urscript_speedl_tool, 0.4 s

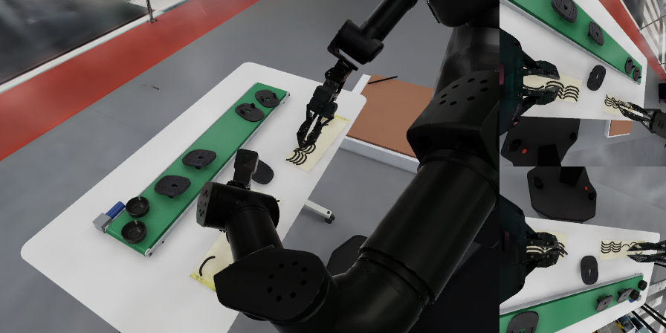R 172 731 810, -39 87 -32, -83 -18 52, 4. L -3 734 559, 14 79 60, 97 2 -25, 19. Camera 799, 0 72 70, 100 0 0

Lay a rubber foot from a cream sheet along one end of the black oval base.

speedl(in_tool([0.055, 0.009, 0.035, -0.02, 0.00, -0.02]), a=5) # right
rq_move(255) # right
speedl(in_tool([-0.086, -0.049, -0.061, -0.06, -0.04, 0.07]), a=5) # left
rq_move(205) # left
